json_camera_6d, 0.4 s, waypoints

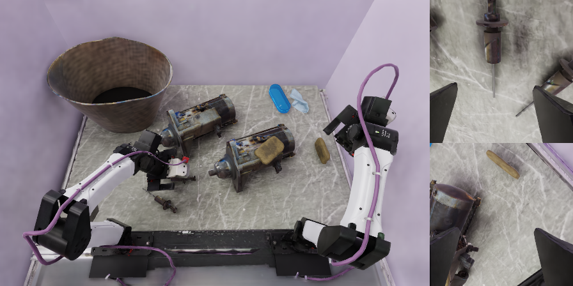R 401 -6 820, 31 -7 95, 70 69 -18, 88. L -182 119 949, 44 34 83, -2 93 -37, 88. Camera 960, 3 -52 -86
{"right": {"position": [0.401, -0.006, 0.820], "rotation": [0.638, -0.724, -0.262, 0.705, 0.686, -0.181], "gripper": 0.088}, "left": {"position": [-0.182, 0.119, 0.949], "rotation": [0.899, -0.149, -0.413, -0.017, 0.928, -0.372], "gripper": 0.088}}

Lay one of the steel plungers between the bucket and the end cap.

{"right": {"position": [0.401, -0.005, 0.820], "rotation": [0.637, -0.725, -0.262, 0.705, 0.685, -0.181], "gripper": 0.088}, "left": {"position": [-0.158, 0.131, 0.991], "rotation": [0.899, -0.129, -0.418, -0.038, 0.928, -0.370], "gripper": 0.062}}
